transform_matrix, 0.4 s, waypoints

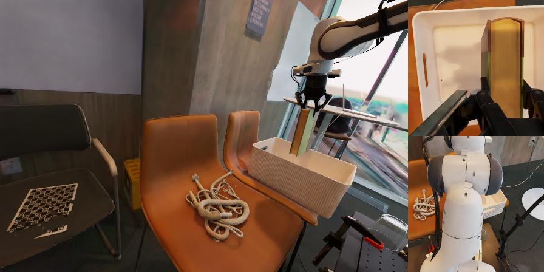R 636 -273 300, -12 -20 -97, -99 -5 13, 37. Camera 387 553 410, 68 -62 -38, -61 -77 17
matrix: 0.071 -0.990 -0.121 0.636 -0.979 -0.046 -0.200 -0.273 0.192 0.133 -0.972 0.300; gripper: 0.037

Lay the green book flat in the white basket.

matrix: 0.124 -0.985 -0.120 0.633 -0.973 -0.097 -0.209 -0.271 0.195 0.142 -0.971 0.322; gripper: 0.000
